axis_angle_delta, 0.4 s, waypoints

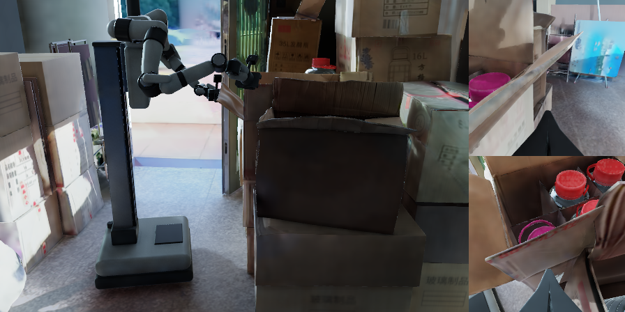R 542 -240 1034, 45 72 -53, 84 -54 -2, 0. L 432 82 919, 13 -99 -1, -99 -13 2, 0. Base. Camera 207 -2015 1370, 13 93 -34, 99 -14 0

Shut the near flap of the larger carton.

right position: -0.1 0.1 0.0
left position: 6.4 -0.9 5.8; rotation: 0.58 0.01 0.82 6.7
